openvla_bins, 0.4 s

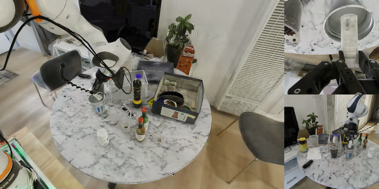R -276 -25 849, -60 56 57, -3 70 -72, 29. Camera 762, 2 -72 -70

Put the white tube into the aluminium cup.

129 143 143 128 128 128 0
